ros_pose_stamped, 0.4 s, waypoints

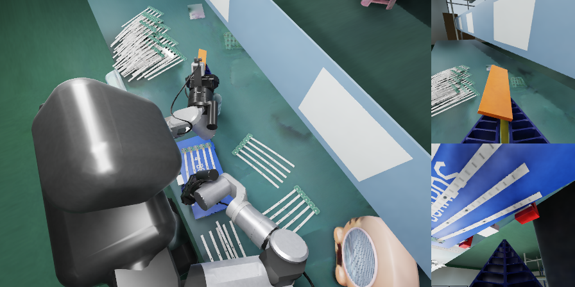R 116 52 80, -28 38 -88, -76 -65 -3, 0. L 396 393 331, 50 87 -4, 87 -49 6, 12. Camera 142 -192 969, 19 37 -91, 89 -46 0
right_pose: {position: {x: 0.1160, y: 0.0517, z: 0.0801}, orientation: {x: -0.881, y: 0.405, z: 0.214, w: 0.115}}
right_gripper: {position: 0.0000}
left_pose: {position: {x: 0.3960, y: 0.3928, z: 0.3309}, orientation: {x: -0.614, y: -0.381, z: -0.608, w: 0.328}}
left_gripper: {position: 0.0117}

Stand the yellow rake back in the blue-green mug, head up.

right_pose: {position: {x: 0.1159, y: 0.0514, z: 0.0800}, orientation: {x: -0.881, y: 0.405, z: 0.214, w: 0.115}}
left_pose: {position: {x: 0.4038, y: 0.4196, z: 0.2986}, orientation: {x: -0.640, y: -0.408, z: -0.574, w: 0.308}}
left_gripper: {position: 0.0000}
